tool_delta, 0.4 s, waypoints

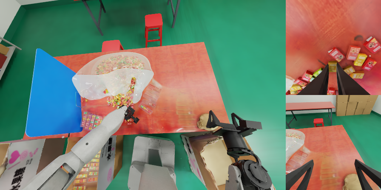R 326 454 42, 13 40 91, 99 0 -14, 89. L -179 827 84, 0 100 0, -63 0 -77, 15. Base. Head 15 60. Camera 840, -8 95 30, 100 8 0

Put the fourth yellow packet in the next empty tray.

R500500500 L500495486500500501498 B500500500
